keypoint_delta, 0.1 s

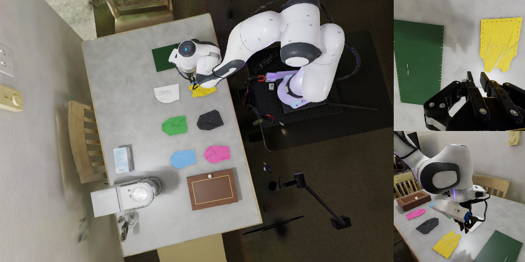R -39 1323 432, -1 100 3, 32 3 -95, 22. Camera 1414, 0 99 10, 100 0 0

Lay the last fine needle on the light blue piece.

R456514580505501489499498497
